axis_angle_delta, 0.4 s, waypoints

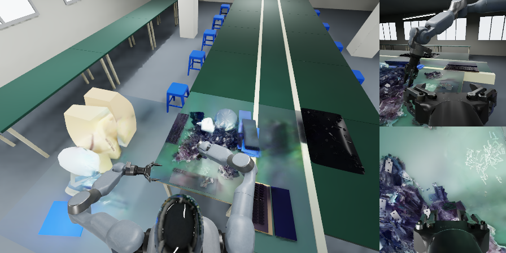R 663 -104 34, 34 7 -94, -73 65 -22, 46. L 438 193 183, 0 -99 -17, -100 0 0, 103. Camera -45 -37 1284, 64 2 -77, 1 -100 -2

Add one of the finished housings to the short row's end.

right position: -0.3 -0.1 1.0; rotation: -0.39 0.38 0.84 0.3; gripper: 4.5
left position: 0.0 0.0 0.0; rotation: -0.42 -0.83 0.37 0.1
